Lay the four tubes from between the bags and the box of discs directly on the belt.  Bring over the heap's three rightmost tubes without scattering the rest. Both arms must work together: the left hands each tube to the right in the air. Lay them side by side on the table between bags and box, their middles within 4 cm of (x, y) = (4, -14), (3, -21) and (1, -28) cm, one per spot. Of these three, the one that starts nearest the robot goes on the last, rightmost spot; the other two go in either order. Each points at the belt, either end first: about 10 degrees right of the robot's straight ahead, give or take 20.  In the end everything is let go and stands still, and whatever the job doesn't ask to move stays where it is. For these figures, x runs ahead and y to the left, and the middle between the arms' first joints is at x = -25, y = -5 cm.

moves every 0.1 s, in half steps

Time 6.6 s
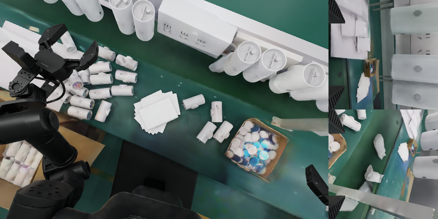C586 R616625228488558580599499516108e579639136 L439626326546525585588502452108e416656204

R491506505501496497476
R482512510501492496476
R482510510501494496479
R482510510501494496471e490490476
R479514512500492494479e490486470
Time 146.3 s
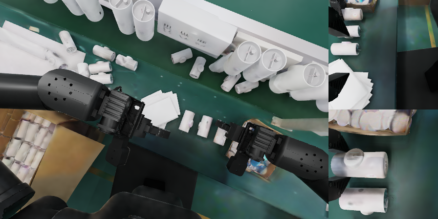C586 R567683248500598519407494536043e623595178 L497651243544588483418547532070e390582259

R500510500
R500508500
R499508498
R499508498
R498508501
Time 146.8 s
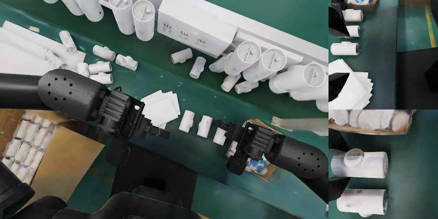C586 R567684248500598519407494536043e623596178 L497651243544588483418547532070e390582259

R498506501
R500506500
R500506500
R500508500
R497508499
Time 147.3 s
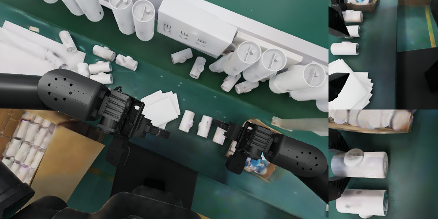C586 R567686249500598519407494536043e623596179 L497651243544588483418547532070e390582259

R499508498
R499506498
R500506500
R498504501500500500521
R497504499500500500521
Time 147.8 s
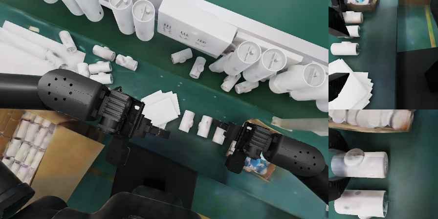C586 R567687249501598519407494536049e623597179 L497651243544588483418547532070e390582259

R499502498500500500519
R499502498500500500509
hold
hold
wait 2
R497492499
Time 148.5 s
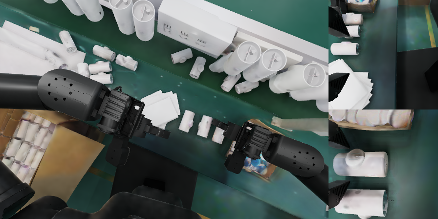C586 R566687249500598519407493536062e623596179 L497651243544588483418547532070e390582259

R496484499
R491454503
R490428508
R489406510
R492396509
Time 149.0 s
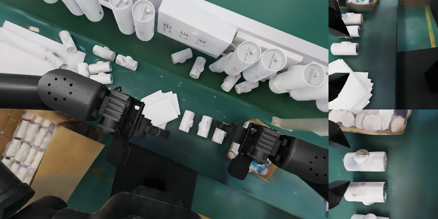C586 R564673247501599517407494537063e624593178 L497651243544588483418547532070e390582259

R493416511
R496440512
R496470508
R499486509
R499494504
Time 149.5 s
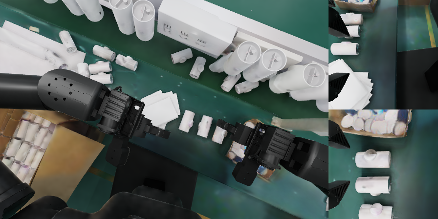C586 R564663248501598518407494536063e624590178 L497651243544588483418547532070e390582259

R499496504
R499496504
R499496503
hold
hold
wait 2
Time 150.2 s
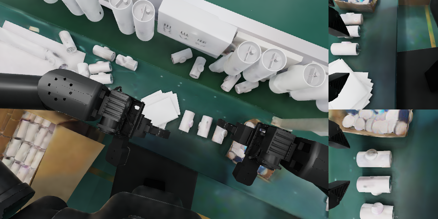C586 R564663248501598519407494536063e624590178 L497651243544588483418547532070e390582259

hold
hold
hold
hold
hold
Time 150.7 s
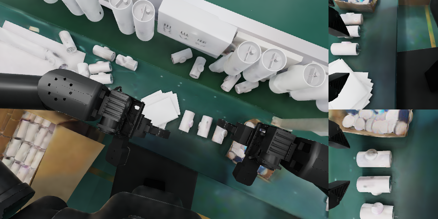C586 R564663248501598519407494536063e624590178 L497651243544588483418547532070e390582259

hold
hold
hold
hold
hold
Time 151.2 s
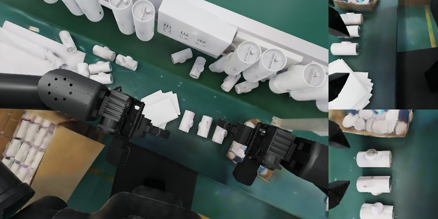C586 R564663248501598519407494536063e624590178 L497651243544588483418547532070e390582259

done
